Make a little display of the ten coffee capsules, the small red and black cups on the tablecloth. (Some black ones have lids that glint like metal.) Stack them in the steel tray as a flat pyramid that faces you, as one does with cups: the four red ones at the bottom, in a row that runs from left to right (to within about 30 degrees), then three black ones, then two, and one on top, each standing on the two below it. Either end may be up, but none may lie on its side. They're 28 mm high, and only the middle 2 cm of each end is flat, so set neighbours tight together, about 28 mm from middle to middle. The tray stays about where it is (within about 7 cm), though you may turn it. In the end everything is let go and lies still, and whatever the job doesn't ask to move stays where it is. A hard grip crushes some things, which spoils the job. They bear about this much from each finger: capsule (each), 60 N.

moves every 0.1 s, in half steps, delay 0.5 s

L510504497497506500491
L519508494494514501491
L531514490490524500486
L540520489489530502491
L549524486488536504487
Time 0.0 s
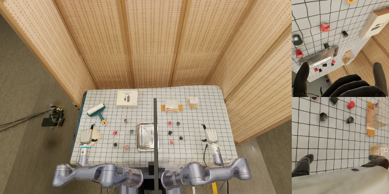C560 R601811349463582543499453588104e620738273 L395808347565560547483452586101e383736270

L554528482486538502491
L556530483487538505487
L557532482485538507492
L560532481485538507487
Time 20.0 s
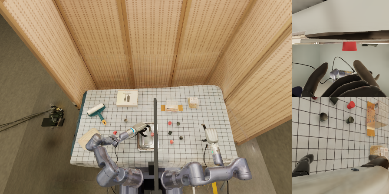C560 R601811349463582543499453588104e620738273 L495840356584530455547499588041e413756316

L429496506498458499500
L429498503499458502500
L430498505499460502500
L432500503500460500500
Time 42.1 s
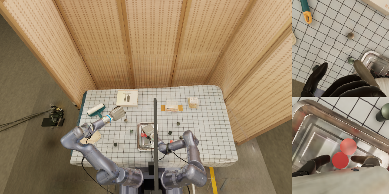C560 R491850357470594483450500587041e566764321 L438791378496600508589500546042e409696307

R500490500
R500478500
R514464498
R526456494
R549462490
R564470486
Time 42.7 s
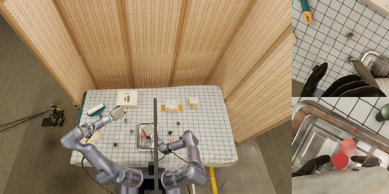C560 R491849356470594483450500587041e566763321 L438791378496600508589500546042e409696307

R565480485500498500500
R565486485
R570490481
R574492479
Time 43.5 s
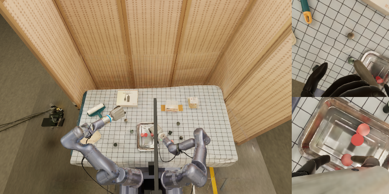C560 R507838352470594483449499586041e582753321 L438791378496600508589500546042e409696307

R546502486
R545504485
R553506481
R567512481
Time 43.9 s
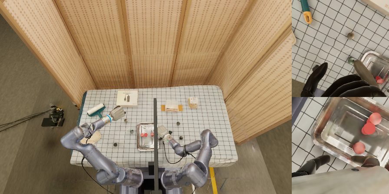C560 R518837349470594483449499586041e592750317 L438791378496600508589500546042e409696307

R548508488
R539510491
R534510490
R533512492
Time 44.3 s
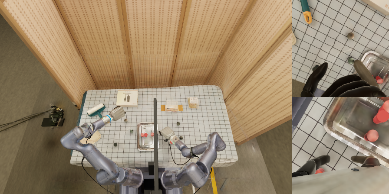C560 R529837346470594482448500586041e600747311 L438791378496600508589500546042e409696307

R526510494500498500500
R521508495
R519508494
R516508494
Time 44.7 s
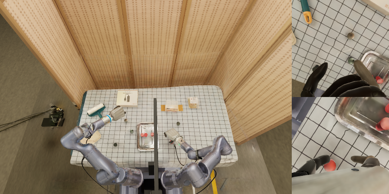C560 R538839344470594482448500586041e606745305 L438791378496600508589500546042e409696307

R516508494
R518506496
R515506496
R510504497
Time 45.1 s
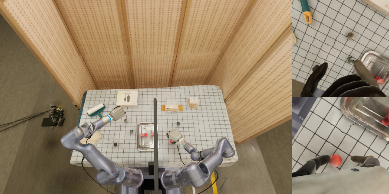C560 R542840343470594482448499585041e608744302 L438791378496600508589500546042e409696307

R504504498
hold
hold
hold
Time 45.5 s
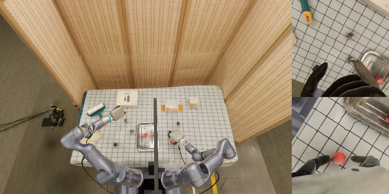C560 R545841342470594482448499585041e609744300 L438791378496600508589500546042e409696307

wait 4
R500516500
R500532500
R500538497
R498534499
R500526500500498500494
R500518500500498500494
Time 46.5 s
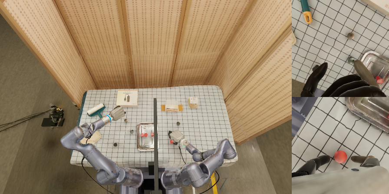C560 R546842342470594482448500585041e609745300 L438791378496600508589500546042e409696307

R500510500500500500486
R498504499500500500489
R500500500500500500479
R502500501500500500484
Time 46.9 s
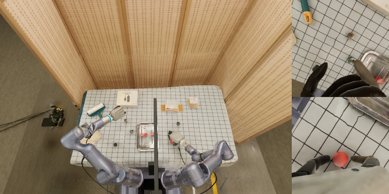C560 R545849342470594482448500585041e608750299 L438791378496600508589500546042e409696307

R502500501500500500493
R500500500500500500493
R500500500500500500493
R500494500
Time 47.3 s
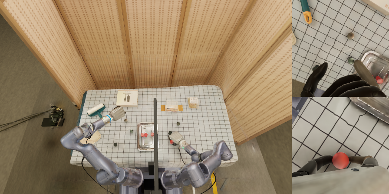C560 R545851342471594482447500585027e608752299 L438791378496600508589500546042e409696307

R500488500
R490470503
R481456509
R453448518
R434450524500504500490
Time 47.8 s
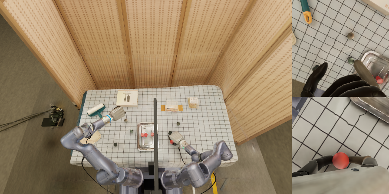C560 R546851342471594482447500585023e608751300 L438791378496600508589500546042e409696307

R421460525
R425476523
R432484520
R431490522
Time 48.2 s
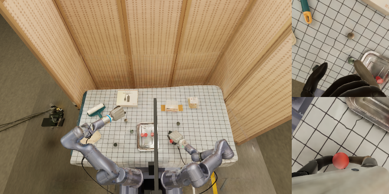C560 R543845342472594482447500585023e607748302 L438791378496600508589500546042e409696307

R428494522500502503490
R431496522
R432502523
R433506521
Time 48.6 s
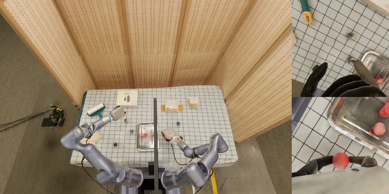C560 R530839347472594482448501586023e600747310 L438791378496600508589500546042e409696307

R440506519500502500490
R458504514
R467506511
R473510510
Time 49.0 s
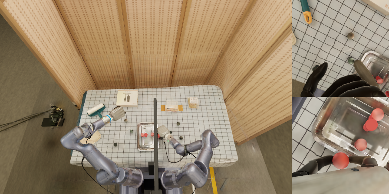C560 R516838351471594482449500586023e591750317 L438791378496600508589500546042e409696307

R474508509
R478508507
R479506505
R482504504
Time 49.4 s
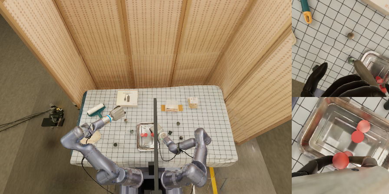C560 R506839354471594482449500586023e581753321 L438791378496600508589500546042e409696307

R484504506
R485506504500502500490
R485506504
R490502503
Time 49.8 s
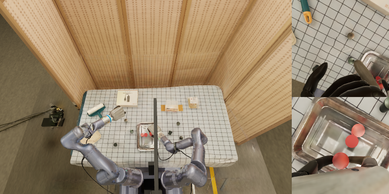C560 R502841356471594483450500586023e577755322 L438791378496600508589500546043e409696307

R496498502
hold
hold
hold
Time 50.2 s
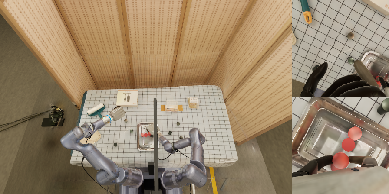C560 R499842356470594483450500587023e574757323 L438791378496600508589500546043e409696307

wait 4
R500512500
R499522502
R502524501
R503520500500500500506
R503518500
R503518500
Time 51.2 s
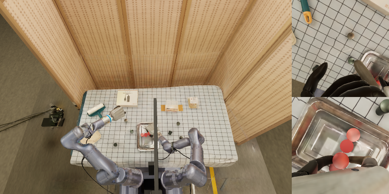C560 R498843357470594483450500587023e573757323 L438791378496600508589500546043e409696307

R503514500
R503512500
R503514500
R503512500500500500514
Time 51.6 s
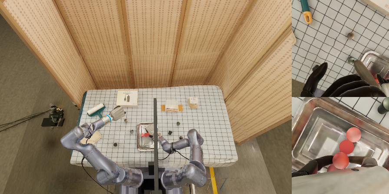C560 R498846357470594483450500587023e572760322 L438791378496600508589500546043e409696307

R503508500
R503504500
R503502500500500500495
hold
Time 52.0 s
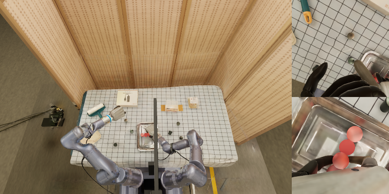C560 R498849357470594483450500587023e572762321 L438791378496600508589500546043e409696307

R503502500500500500504
R503502500500500500524
R502500501500500500521
R502500501500500500512
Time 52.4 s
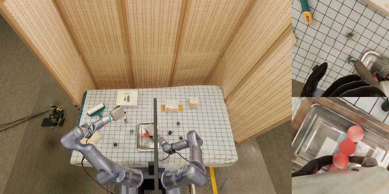C560 R498850357470594483450500587026e572762320 L438791378496600508589500546043e409696307

R502500501500500500505
hold
hold
hold
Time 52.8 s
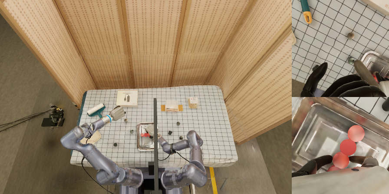C560 R498850357470594483450500587036e572763320 L438791378496600508589500546043e409696307

hold
R500490500
R500478500
R513464499500504500500
R526454499
R550460496500508500500
R565470495500510500500
R563480494500510500500
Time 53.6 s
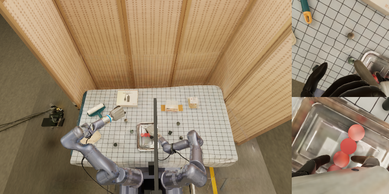C560 R498849357470594483450500587041e573761321 L438791378496600508589500546043e409696307

R563484494500510500500
R567488491500510500500
R575490492500510500500
R545494495
